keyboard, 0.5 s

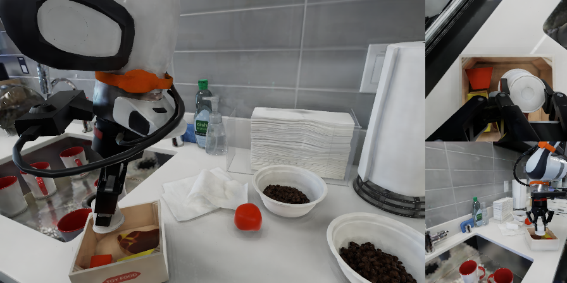R -189 259 306, -36 93 -9, -23 0 97, 35. Camera 358, -2 42 91, 100 5 0

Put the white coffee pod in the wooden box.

> a6 f32 x35
